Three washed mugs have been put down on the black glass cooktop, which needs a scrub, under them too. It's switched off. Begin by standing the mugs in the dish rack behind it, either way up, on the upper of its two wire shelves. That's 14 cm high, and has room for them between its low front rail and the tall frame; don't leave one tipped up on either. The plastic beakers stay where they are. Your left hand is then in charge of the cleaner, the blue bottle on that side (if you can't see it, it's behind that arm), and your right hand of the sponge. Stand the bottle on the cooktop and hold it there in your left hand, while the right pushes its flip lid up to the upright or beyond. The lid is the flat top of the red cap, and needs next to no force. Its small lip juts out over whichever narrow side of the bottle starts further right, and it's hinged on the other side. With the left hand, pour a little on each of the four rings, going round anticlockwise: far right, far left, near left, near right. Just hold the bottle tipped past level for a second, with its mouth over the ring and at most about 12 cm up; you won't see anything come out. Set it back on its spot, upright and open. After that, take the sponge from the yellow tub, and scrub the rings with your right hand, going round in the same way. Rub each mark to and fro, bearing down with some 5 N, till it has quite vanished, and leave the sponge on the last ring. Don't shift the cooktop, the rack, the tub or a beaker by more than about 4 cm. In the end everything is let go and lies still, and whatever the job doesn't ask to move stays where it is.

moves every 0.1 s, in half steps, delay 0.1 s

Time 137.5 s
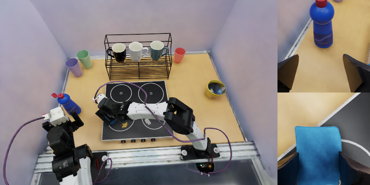C559 R451706337445573540559500581065 L408670319458524587590499544083

R626608423483492454490
R638604420482492451490
R649604415482492448490
R609592450485496458490
R563578491488498470490
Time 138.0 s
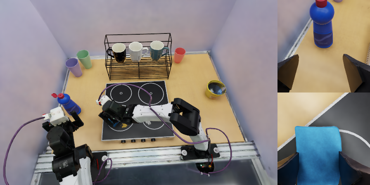C559 R456706333442570542558500581065 L408670319458524587590499544083

R535572514490500474490
R516566525492500478490
R506562532493498482490
R494556544497500488490
R490560545499500489490
